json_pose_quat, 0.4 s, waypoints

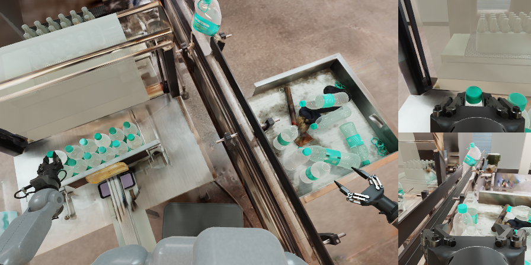R 307 -496 349, 74 54 -40, 58 -81 0, 89. L 401 676 208, 76 44 -48, 50 -87 0, 30. Camera 116 27 1228, 37 1 -93, 2 -100 0
{"right": {"position": [0.307, -0.496, 0.349], "rotation": [0.168, -0.796, -0.256, -0.522], "gripper": 0.089}, "left": {"position": [0.401, 0.676, 0.208], "rotation": [0.133, -0.830, -0.222, -0.494], "gripper": 0.030}}

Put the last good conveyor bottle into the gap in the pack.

{"right": {"rotation": [0.170, -0.795, -0.258, -0.522]}, "left": {"position": [0.400, 0.676, 0.206], "rotation": [0.130, -0.834, -0.218, -0.491], "gripper": 0.000}}
